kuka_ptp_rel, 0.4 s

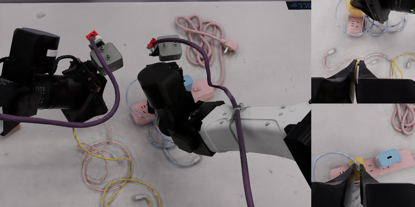R joints 44 108 61 17 34 17, 413 -33 90, 91 9 -42, 11 -99 3, 7. L joints -24 86 60 -19 28 23, 332 85 143, 39 -68 -62, -86 -51 1, 5. Camera -85 9 760, 56 -4 -83, -5 -100 1

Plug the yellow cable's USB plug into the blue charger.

R: PTP_REL {A1 0.13, A2 0.07, A3 -0.33, A4 0.56, A5 0.35, A6 -0.01}
R: GRIP(0.0)
L: GRIP(0.0)
